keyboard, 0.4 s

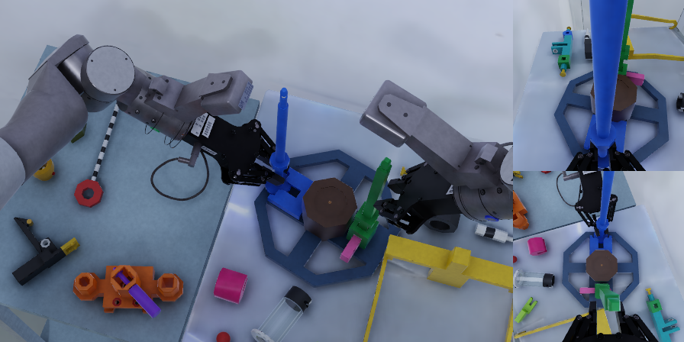R 153 859 349, -42 86 29, 56 -1 83, 23. L 28 981 433, 82 50 -29, -33 -1 -95, 12. Camera 1031, 0 91 41, 100 0 0

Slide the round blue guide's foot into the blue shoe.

L> d10 s7 x12
